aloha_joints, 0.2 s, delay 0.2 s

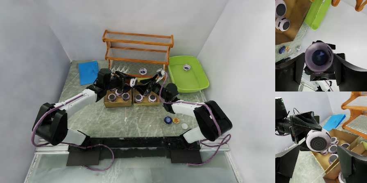R joints 28 87 32 64 -27 33, 317 -27 232, 56 81 16, 77 -44 -46, 87. L joints -28 85 52 7 25 -99, 333 18 223, 54 -75 -38, 48 -9 87, 64. Camera -129 6 854, 53 -3 -85, -2 -100 2
[-0.481, 1.480, 0.910, 0.119, 0.438, -1.725, 0.73, 0.495, 1.510, 0.553, 1.124, -0.465, 0.577, 0.99]

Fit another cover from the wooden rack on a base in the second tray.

[-0.482, 1.486, 0.910, 0.116, 0.434, -1.719, 0.56, 0.495, 1.510, 0.553, 1.125, -0.464, 0.577, 1.00]
